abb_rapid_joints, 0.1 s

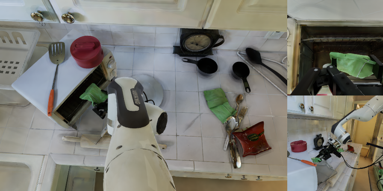R joints -8 9 17 -132 104 145 -133, 604 178 137, 53 66 -53, -78 63 1, 58. Camera 261 16 887, 41 -3 -91, -8 -100 -1
MoveAbsJ [-8.0,8.8,16.9,-131.6,103.5,145.4,-133.2], vmax, fine, tool0;
g_MoveTo 58.2;

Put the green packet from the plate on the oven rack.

MoveAbsJ [-5.6,11.5,18.3,-129.2,110.3,148.2,-137.6], vmax, fine, tool0;
g_MoveTo 47.7;
